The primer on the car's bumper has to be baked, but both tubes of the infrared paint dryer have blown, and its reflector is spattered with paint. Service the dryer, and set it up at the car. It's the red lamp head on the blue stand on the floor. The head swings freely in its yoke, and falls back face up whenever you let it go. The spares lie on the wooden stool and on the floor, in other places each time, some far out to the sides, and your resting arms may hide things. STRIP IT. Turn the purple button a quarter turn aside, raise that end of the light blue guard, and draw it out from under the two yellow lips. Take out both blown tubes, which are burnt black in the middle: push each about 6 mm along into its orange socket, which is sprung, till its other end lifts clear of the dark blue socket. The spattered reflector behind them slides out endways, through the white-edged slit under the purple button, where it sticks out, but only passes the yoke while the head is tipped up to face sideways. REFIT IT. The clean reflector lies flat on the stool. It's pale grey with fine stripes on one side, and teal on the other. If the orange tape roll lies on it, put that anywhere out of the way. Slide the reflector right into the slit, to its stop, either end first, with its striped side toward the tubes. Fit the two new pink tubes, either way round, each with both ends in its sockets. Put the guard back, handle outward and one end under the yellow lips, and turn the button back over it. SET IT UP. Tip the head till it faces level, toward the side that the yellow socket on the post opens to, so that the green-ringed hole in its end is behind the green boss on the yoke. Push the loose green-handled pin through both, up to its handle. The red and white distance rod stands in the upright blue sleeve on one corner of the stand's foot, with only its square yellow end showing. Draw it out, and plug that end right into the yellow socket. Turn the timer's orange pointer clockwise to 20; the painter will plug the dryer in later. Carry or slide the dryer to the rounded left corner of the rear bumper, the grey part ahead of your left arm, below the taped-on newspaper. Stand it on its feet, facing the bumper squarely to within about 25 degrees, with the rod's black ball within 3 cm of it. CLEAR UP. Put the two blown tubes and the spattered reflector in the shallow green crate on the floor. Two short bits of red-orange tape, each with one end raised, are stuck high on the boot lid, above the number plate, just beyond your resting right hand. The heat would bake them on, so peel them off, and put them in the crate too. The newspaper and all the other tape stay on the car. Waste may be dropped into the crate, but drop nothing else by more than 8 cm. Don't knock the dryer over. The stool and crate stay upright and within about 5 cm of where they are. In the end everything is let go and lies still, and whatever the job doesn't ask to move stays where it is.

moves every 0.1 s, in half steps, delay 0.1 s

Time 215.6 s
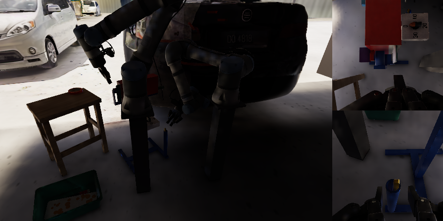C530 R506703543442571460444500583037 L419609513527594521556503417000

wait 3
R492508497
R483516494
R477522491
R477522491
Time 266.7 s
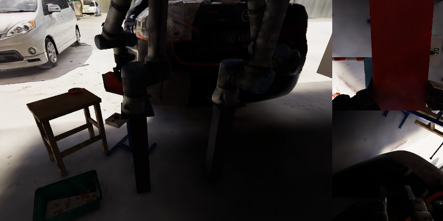C530 R623615545431559542429435474027 L429619551501600502456502410061

L496504502
L496502502
hold
L503500506500502500523
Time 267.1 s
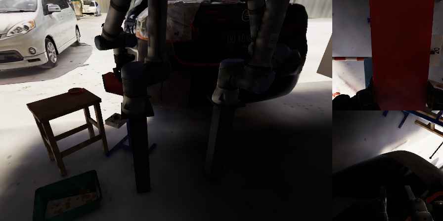C530 R623615545431559542429435474027 L429620551501600503456503410061

L505500511500502500523
L508500515500500500523
L506498515500500500519
L503488510500500500506
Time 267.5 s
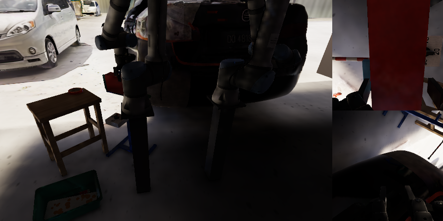C530 R623615545431559542429435474027 L430620553501600503456503410081

L501476506
L500466500
L500464500
L500466500
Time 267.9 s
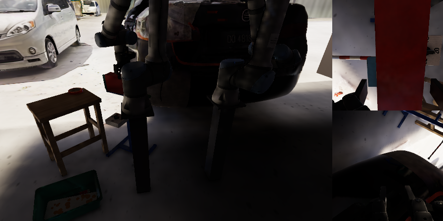C530 R623615545431559542429435474027 L430615554501600503455503411084

L500466500
L500470500
L500482500
L500494502
